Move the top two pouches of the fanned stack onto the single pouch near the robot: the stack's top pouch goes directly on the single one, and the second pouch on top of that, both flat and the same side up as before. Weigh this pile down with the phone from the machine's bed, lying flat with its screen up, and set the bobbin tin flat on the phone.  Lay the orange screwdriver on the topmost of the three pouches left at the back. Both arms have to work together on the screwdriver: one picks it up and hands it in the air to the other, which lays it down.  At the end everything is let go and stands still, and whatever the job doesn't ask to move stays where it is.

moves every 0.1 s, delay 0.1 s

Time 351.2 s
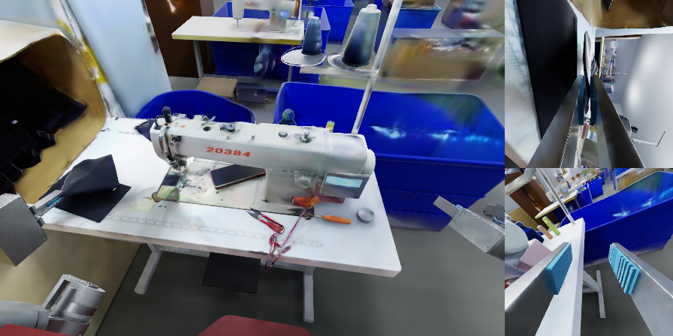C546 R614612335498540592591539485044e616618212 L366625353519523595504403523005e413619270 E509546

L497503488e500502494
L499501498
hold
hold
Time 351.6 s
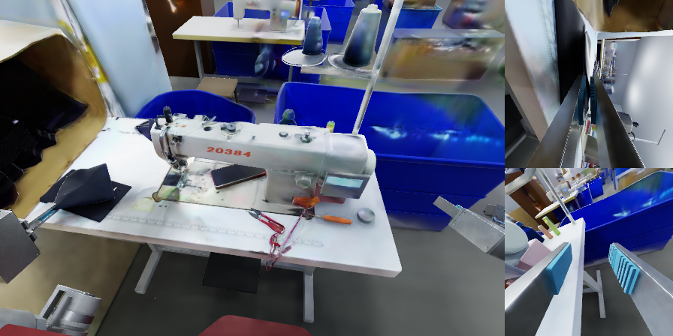C546 R614612335498540592591539485044e616618212 L365627347518523596504403523005e413620266 E509546

hold
L501500501500500500523
L501501502500500500523
L501502502499500500523
L501502503498500500515
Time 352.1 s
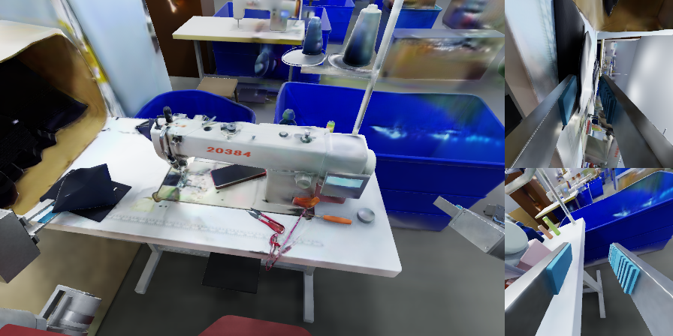C546 R614612335498540592591539485044e616618212 L365627347518523596504403523032e413620266 E509546

L501502503496500501522
L501502503494500502517
L501502503489500502519
L501502503485500502515
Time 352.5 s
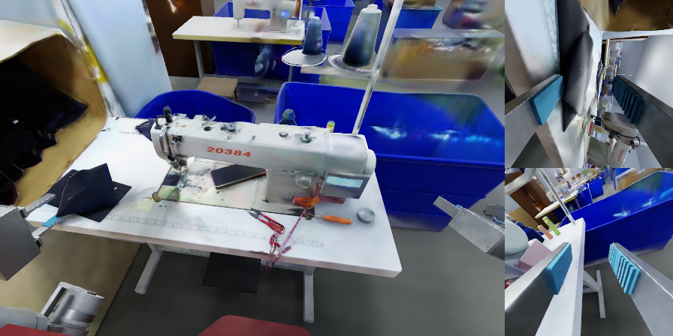C546 R614612335498540592591539485044e616618212 L365628348518531593505405531065e413620268 E509546

L501501502487500503505
L499500499489500503500
L498500494494501501500e495496510
L498500490e499498506
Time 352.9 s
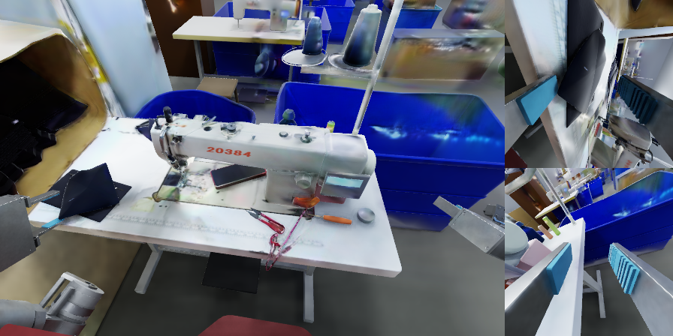C546 R614612335498540592591539485044e616618212 L366629348517548586508412547074e410619271 E509546

L498489487
L497479485
L497467487
L498458488
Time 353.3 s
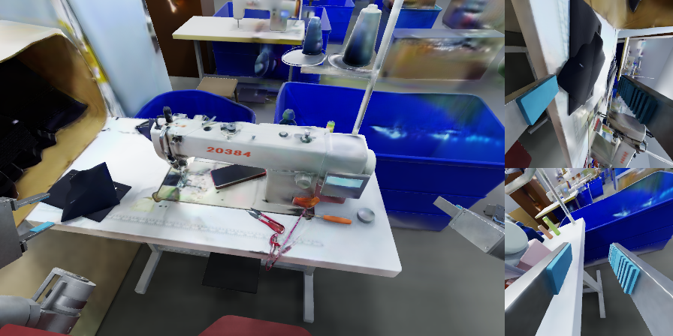C546 R614612335498540592591539485044e616618212 L365622342517549585508413548074e406618274 E509546

L498474494e487492516
L499493499e499495510
hold
hold
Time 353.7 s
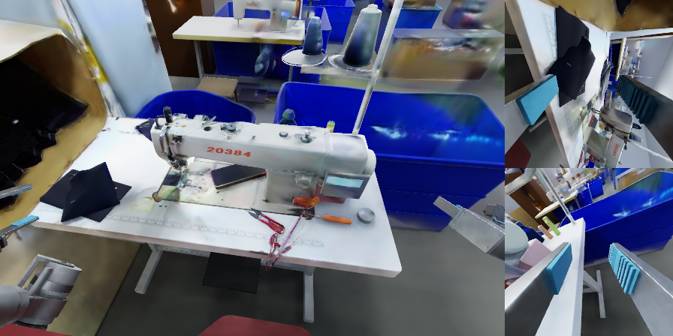C546 R614612335498540592591539485044e616618212 L364613340517548586509413547074e400615279 E509546

hold
L501500504e502500500
L503498514502502499500e502499502
L507497527504504498500e501498504
L512496540505506497500e502498505
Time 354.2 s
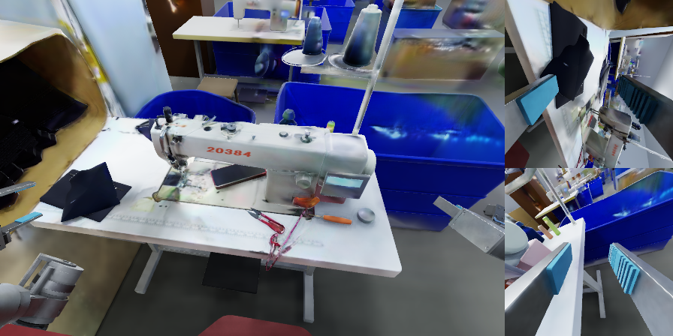C546 R614612335498540592591539485044e616618212 L365612344519547586509412546074e401615279 E509546

L518496550506508496500e501497507
L525497558506509496500e502496508
L533500563505509496500e503496509
L542503565504509496500e504495510
